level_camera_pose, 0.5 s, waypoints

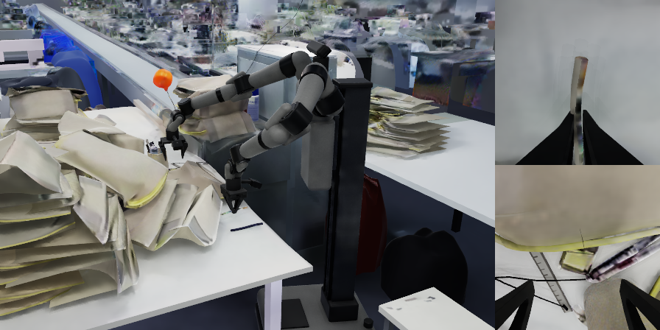R -334 734 2117, 0 100 6, -93 2 -36, 74. L -50 785 1665, 1 100 1, 45 0 -89, 7. Camera 812, 0 34 94, 100 0 0
R417683779500600506407502464074 L487696666501600501545500411007

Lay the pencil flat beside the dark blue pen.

R416686780500600506406502465075 L488699666501600500544500410000
